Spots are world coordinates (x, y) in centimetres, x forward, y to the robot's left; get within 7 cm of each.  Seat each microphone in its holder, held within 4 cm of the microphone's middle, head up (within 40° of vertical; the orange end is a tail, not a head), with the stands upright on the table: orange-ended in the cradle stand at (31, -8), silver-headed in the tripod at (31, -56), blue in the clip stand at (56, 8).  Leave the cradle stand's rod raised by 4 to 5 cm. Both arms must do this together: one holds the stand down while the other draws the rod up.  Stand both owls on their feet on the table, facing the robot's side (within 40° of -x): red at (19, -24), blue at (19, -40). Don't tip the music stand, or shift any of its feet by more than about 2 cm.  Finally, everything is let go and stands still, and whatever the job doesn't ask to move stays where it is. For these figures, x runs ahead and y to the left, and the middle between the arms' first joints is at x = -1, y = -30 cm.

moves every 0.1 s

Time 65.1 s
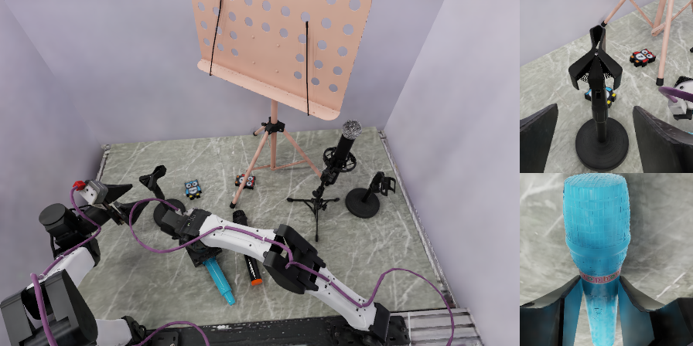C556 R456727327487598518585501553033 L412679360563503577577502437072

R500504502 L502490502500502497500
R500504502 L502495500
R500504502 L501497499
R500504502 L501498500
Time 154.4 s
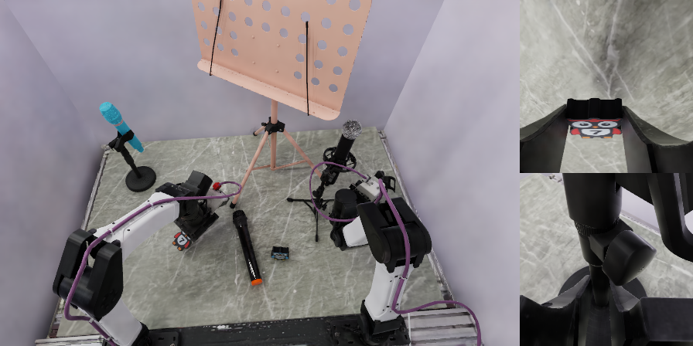C556 R587713377571512570570503429016 L445716344498597523574517435048

L531487505531487484490
L530486505531487484490
L530485506531487483490
L529485506532486482490
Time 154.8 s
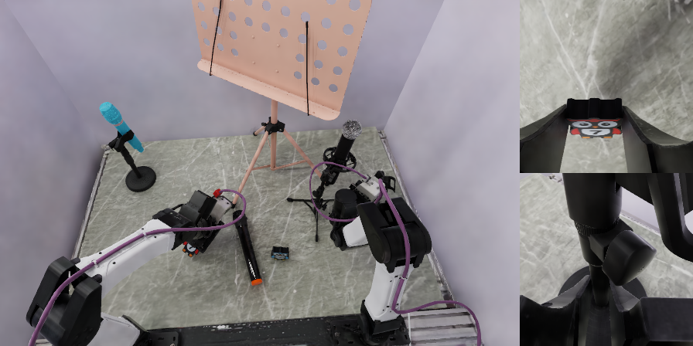C556 R587713377571512570570503429016 L452715339504589544581523446048

L529484506532486481490
L528482506532486481490
L528480507532486480490
L528479506532486479490
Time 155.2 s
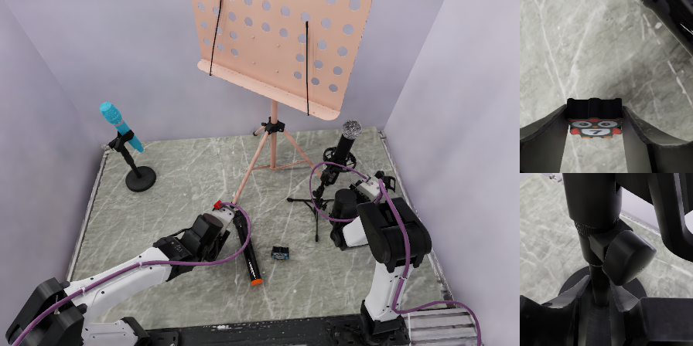C556 R587713377571512570570503429016 L459714335509576564586526457048

L526479505532486478490
L524479504531486477490
L522479503530485476490
L521478503529485476490
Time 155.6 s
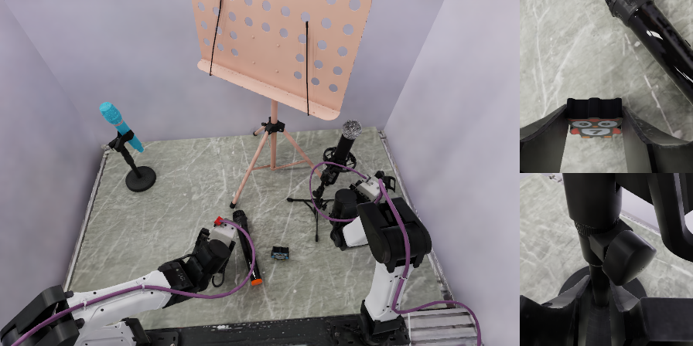C556 R587713377571512570570503429016 L465714331512559580591525468048

L519477502528486476490
L517477501526486476490
L514481500524486477490
L512483498522487477490
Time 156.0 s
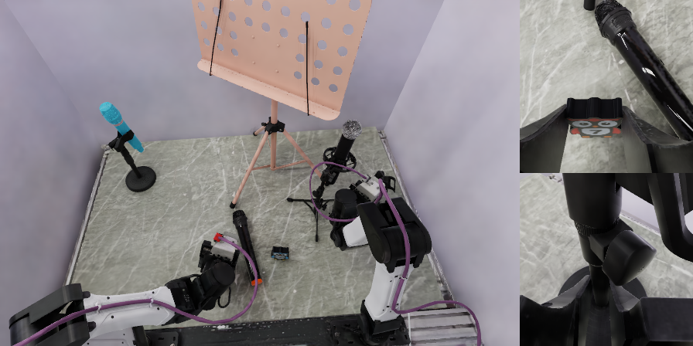C556 R587713377571512570570503429016 L470713329513541590596519477048

L510486497520488478490
L507487496519488478490
L505490498515489480490
L503493499513490482490
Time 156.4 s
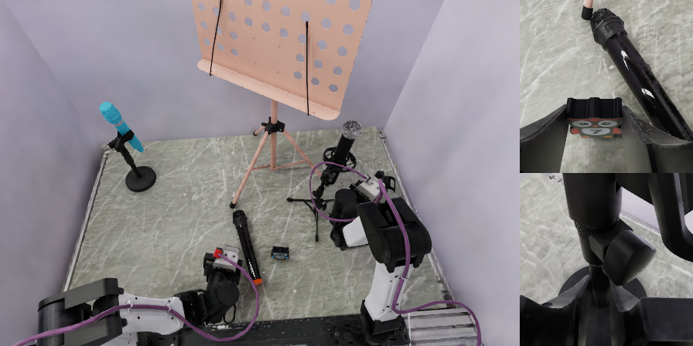C556 R587713377571512570570503429016 L473714326511527596598513484048

L501494502509492484490
L499496502507493486490
L498496502506495488490
L498498502505496490490
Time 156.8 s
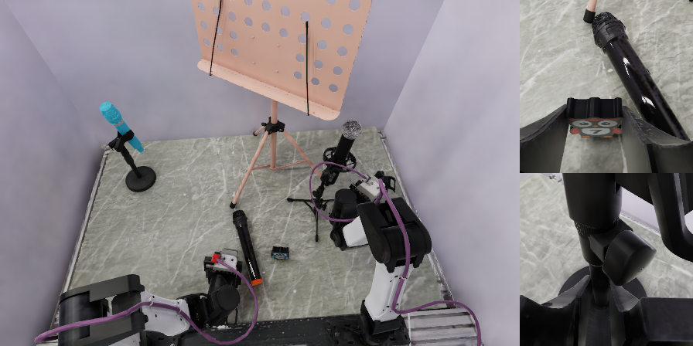C556 R587713377571512570570503429016 L473716326509522597599508489048

L498500501504497491490
L499500501503497492490
L498501500503498493490
L497501500502498495490
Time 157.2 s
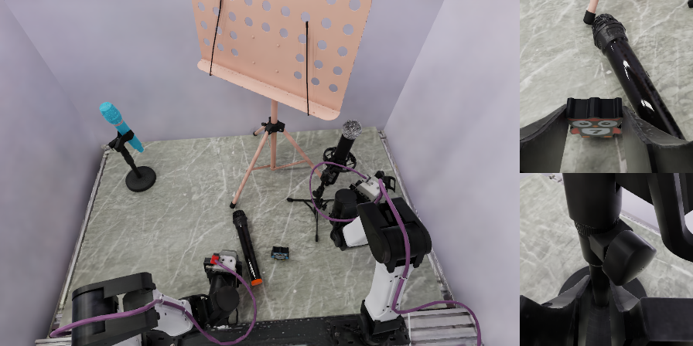C556 R587713377571512570570503429016 L474717327508520598599505491048

L497500499502499496490
L497500499501499497490
L496500499
L496500499
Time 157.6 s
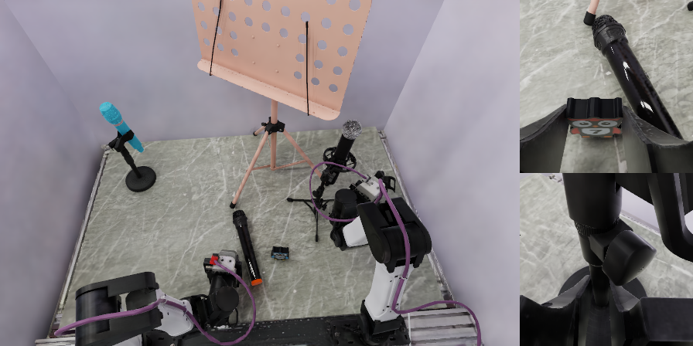C556 R587713377571512570570503429016 L473717327508519598600503491048

L497500499
L498500499
hold
hold
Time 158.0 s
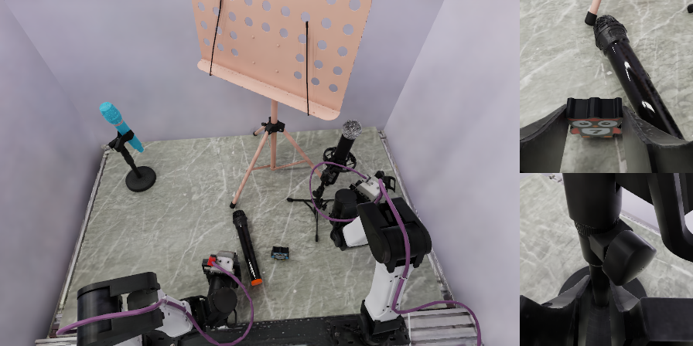C556 R587713377571512570570503429016 L473717327508518598600502491048

hold
hold
L499500500500500500538
L500500500500500500538
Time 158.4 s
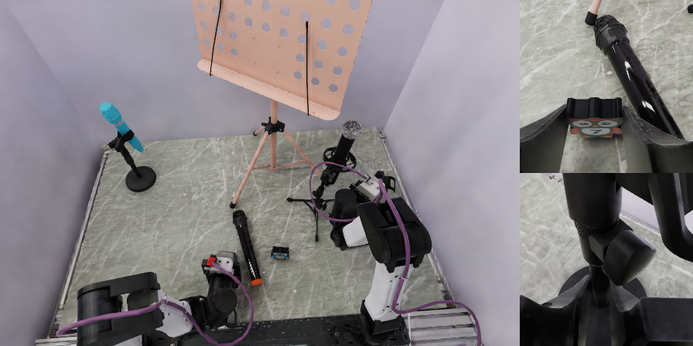C556 R587713377571512570570503429016 L473717327508518598600502491065

L500500500500500500536
L501499500500500500505
hold
hold
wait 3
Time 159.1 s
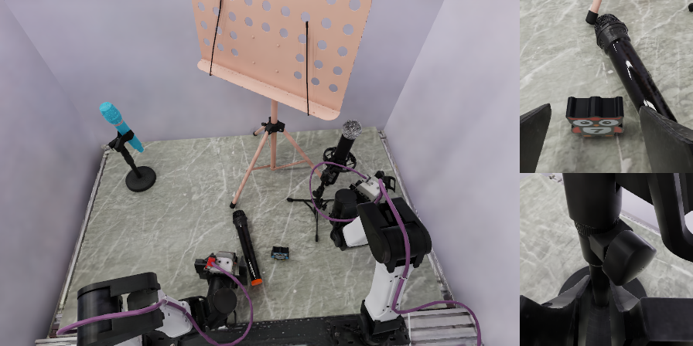C556 R587713377571512570570503429016 L473717327508519598600502491085

L500497497
L500494494
L500491491
L499489491
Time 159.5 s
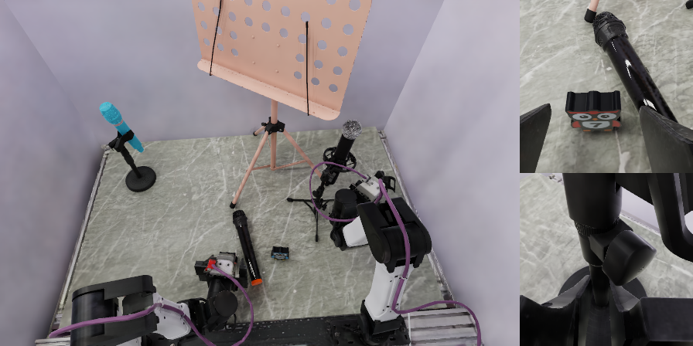C556 R587713377571512570570503429016 L473716324509519598600502490085

L498490491
L497493492
L497493492
L497493493
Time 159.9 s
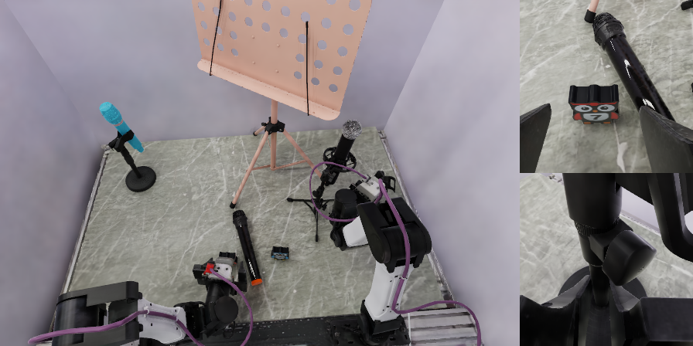C556 R587713377571512570570503429016 L473714321509519598599502490085

L498492493
L499491494
L499491493
L499490493
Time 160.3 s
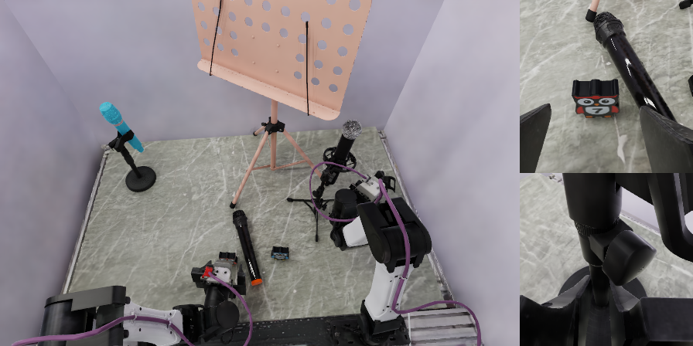C556 R587713377571512570570503429016 L472713319509519598599502490085

L499489492
L499487491
L500484497497497500500
L501481503493496501500
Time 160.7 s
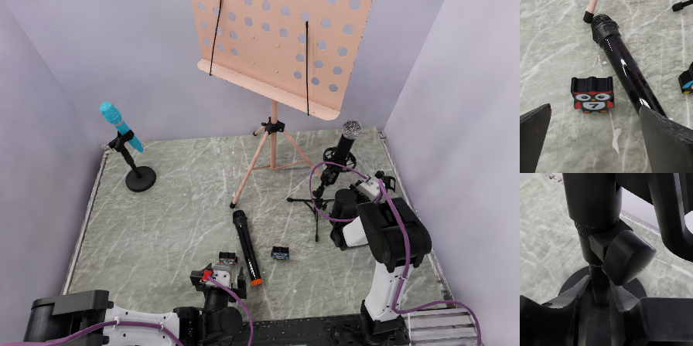C556 R587713377571512570570503429016 L474709316510519598599500490085

L503481514488494502494
L502485520483494504494
L502494525478494505491
L503500524474496506500
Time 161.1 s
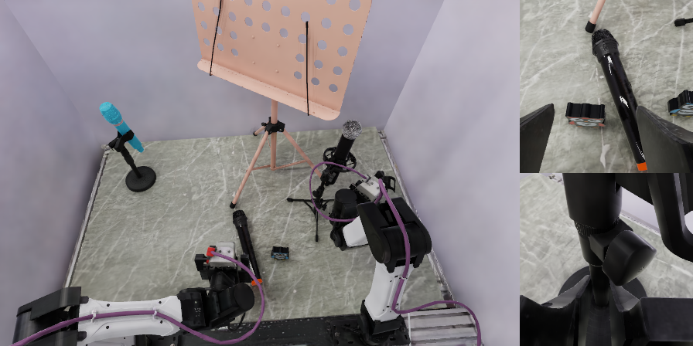C556 R587713377571512570570503429016 L476700324503531595600497498077

L505506522472497505494
L507512520470497504500
L507517517469497503495
L507518515469496502500
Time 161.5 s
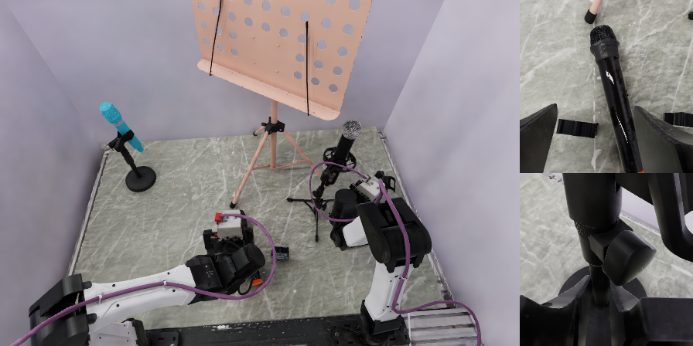C556 R587713377571512570570503429016 L479700333497553585600498505071

L507518513470495500494
L507519511470495499500
L507520509470495498494
L507520508470494497500
